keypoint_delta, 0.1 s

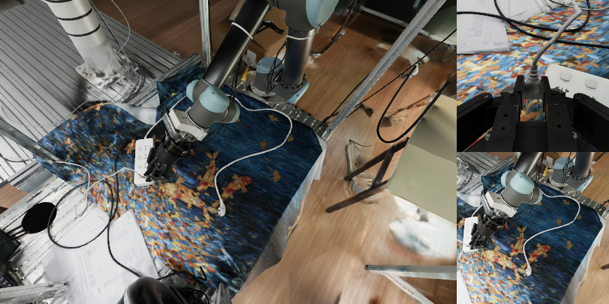R -258 664 270, -64 69 -34, -48 -1 88, 20. Camera 761, 3 87 49, 100 -4 0

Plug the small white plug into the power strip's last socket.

R507531508433443539461444508
